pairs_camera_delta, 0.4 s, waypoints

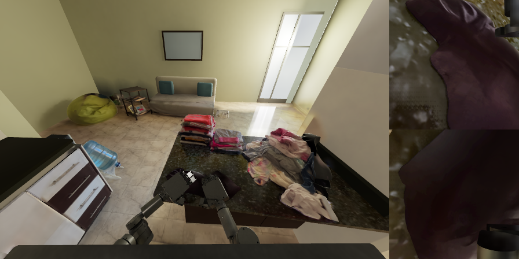R 98 357 695, 16 66 73, -19 75 -63, 58, tips -59 -58 142, -73 -123 140, -50 -143 139, -5 -90 64. L -63 338 728, -1 62 78, 39 -72 58, 59, tips -58 77 133, -67 141 127, -46 169 130, -11 105 32. Base. Camera 723, 0 -83 -56

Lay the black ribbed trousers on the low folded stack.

R: position x=+2 y=+7 z=+5 rotation rx=+0.0 ry=+0.0 rz=+0.4 grip=+2 thumb thumb_x=+0 thumb_y=+0 thumb_z=+0 index index_x=+0 index_y=+1 index_z=+0 middle middle_x=+1 middle_y=+1 middle_z=+0 ring ring_x=+0 ring_y=+0 ring_z=+0 | L: position x=+0 y=+6 z=+3 rotation rx=-0.1 ry=+0.6 rz=+0.0 grip=+2 thumb thumb_x=+0 thumb_y=+1 thumb_z=-1 index index_x=+0 index_y=+0 index_z=+0 middle middle_x=+0 middle_y=+0 middle_z=+0 ring ring_x=+0 ring_y=+0 ring_z=+0 | base forward=+0 left=-1 turn_left=+0.0
